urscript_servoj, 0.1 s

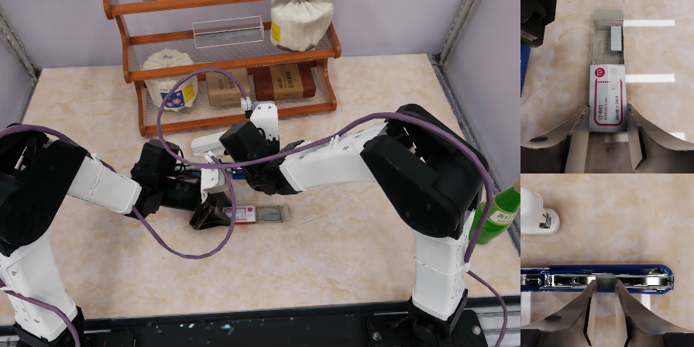R joints 47 110 62 2 39 31, 369 -40 50, 81 -4 -59, -2 -100 4, 19. L joints -27 107 38 25 55 39, 262 33 22, -1 -92 -40, -100 1 1, 38. Camera -128 -8 745, 56 -3 -83, -6 -100 0
servoj([0.8196, 1.9257, 1.0757, 0.0270, 0.6744, 0.5406]) # right
rq_move(201) # right
servoj([-0.4718, 1.8735, 0.6670, 0.4287, 0.9597, 0.6760]) # left
rq_move(147) # left

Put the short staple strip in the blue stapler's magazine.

rq_move(206) # right
rq_move(154) # left
